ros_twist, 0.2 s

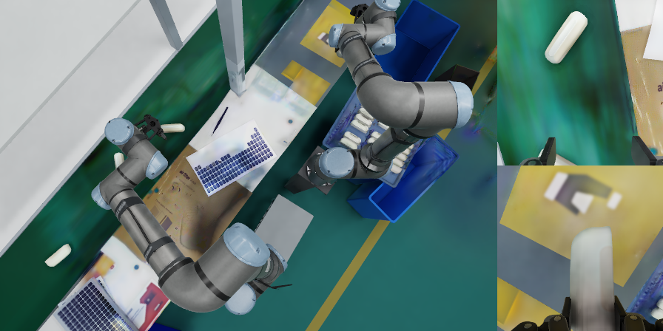R 255 -765 111, 17 11 -98, -85 -49 -20, 39. L 623 84 193, 14 0 -99, -97 20 -14, 72. Camera 159 39 1256, 9 -12 -99, -80 -60 0

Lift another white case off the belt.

right_twist: {linear: {x: -0.271, y: 0.004, z: -0.114}, angular: {x: 0.11, y: 0.20, z: -1.09}}
right_gripper: {position: 0.000}
left_twist: {linear: {x: 0.100, y: -0.158, z: -0.175}, angular: {x: 0.08, y: 0.24, z: -1.07}}
left_gripper: {position: 0.072}
